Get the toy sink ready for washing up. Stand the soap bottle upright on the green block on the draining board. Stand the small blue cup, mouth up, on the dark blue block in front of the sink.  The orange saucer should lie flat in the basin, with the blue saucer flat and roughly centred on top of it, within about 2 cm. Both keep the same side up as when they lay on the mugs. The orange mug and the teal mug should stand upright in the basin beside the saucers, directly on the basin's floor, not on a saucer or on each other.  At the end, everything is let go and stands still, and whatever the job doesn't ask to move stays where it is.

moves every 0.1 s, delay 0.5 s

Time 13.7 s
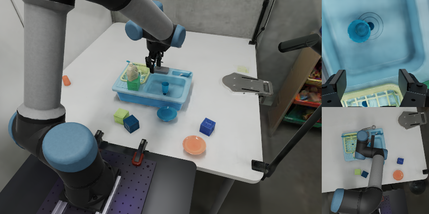C545 R495654471500600501443501418058

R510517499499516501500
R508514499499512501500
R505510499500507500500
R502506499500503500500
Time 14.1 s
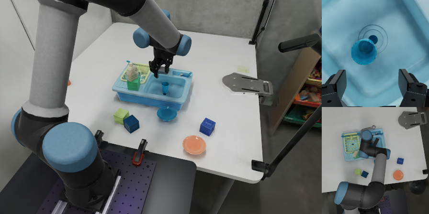C545 R502662471501600501418501443058

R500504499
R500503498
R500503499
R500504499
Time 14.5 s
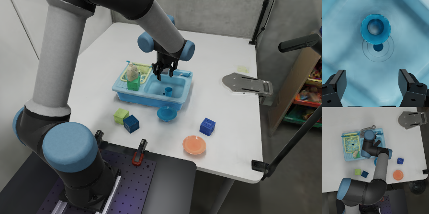C545 R505666471500600500410500457058

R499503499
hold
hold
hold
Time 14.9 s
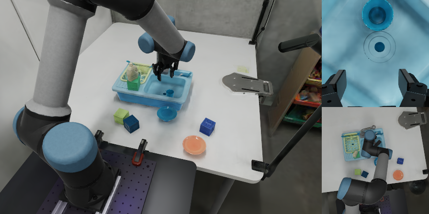C545 R505667471500600500409500458058

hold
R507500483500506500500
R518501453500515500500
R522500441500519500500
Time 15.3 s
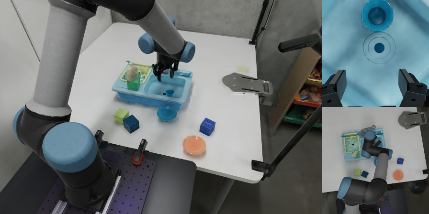C545 R505667471500600500409500458058

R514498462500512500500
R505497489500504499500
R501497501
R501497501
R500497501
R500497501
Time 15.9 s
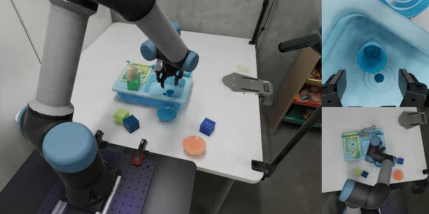C545 R511668455499600500403499474058

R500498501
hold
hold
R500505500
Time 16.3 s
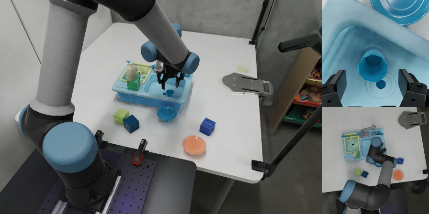C545 R511668455500600499403500475058

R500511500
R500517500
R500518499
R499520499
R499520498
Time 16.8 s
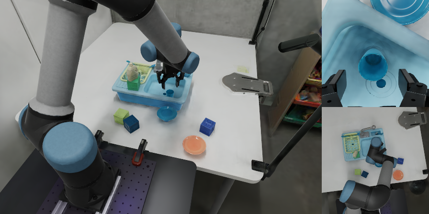C545 R511668455500600500403500475058

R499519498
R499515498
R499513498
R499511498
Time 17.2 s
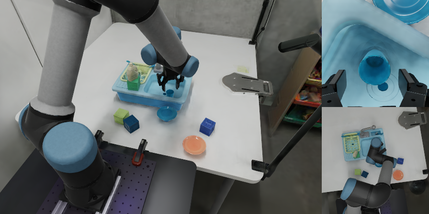C545 R511673455501600500403501474058

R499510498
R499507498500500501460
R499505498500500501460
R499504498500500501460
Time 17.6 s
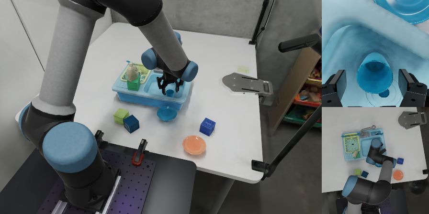C545 R511677455501600500403501474058

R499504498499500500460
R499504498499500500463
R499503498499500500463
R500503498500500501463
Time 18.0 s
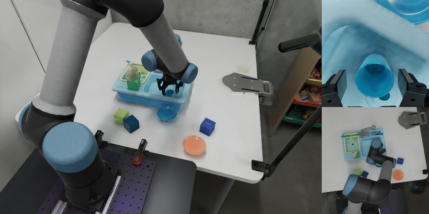C545 R511679455500600501403501474043

R500503498
R499502498
R499502498
R499502498
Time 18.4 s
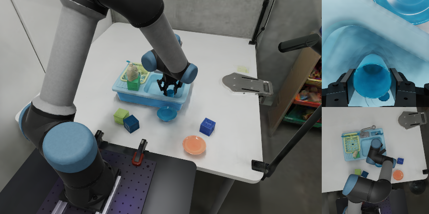C545 R511679455501600500403501474037

R499496498
R499490499
R499474499
R500462499
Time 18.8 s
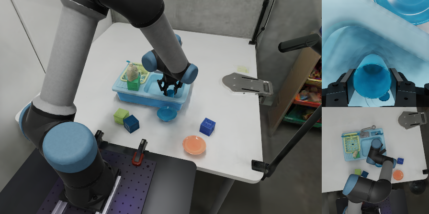C545 R511679455500600501403500474037

R501452500
R501451501
R499452487
R497454472
R498471476
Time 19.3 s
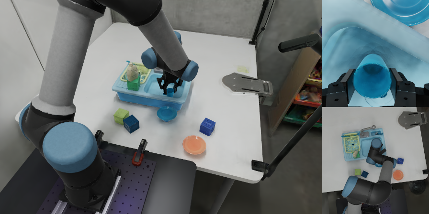C545 R511672454500600500403500474037

R500486490
R501498501
R501498500
hold
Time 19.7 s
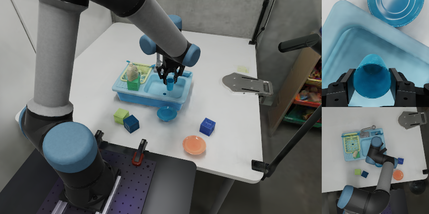C545 R510656450500600500403500474037

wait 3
R499500500500501500490
R494503497500504500490
R487506493500509500490
R479510489500513500490
R472512486500517500490
R467515482500520500490
R463516478500523500490
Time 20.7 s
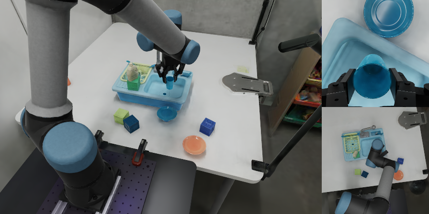C545 R509653447500600500403500476037

R460517475500525500490
R458516473500526500490
R457516471500527500490
R457515470500527500490
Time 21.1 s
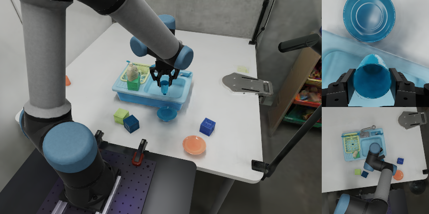C545 R500657442500600500400500496037

R459514469500526500490
R462513470500524499490
R465511472500522499490
R469509474500520500490
